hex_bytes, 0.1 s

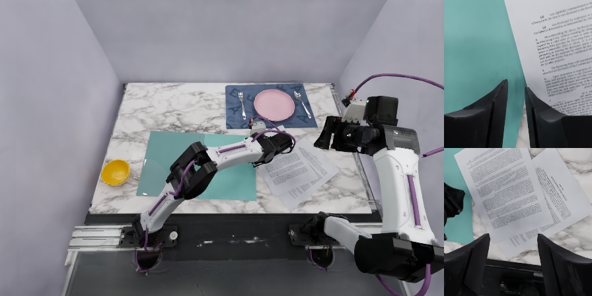R 348 615 367, -17 78 60, 98 21 1, 59. L 132 803 421, -9 78 61, 99 1 13, 20. Camera 852, 0 87 49, 100 0 0

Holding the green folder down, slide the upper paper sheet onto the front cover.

80080080080080080044280880D81C8078097F2C2D
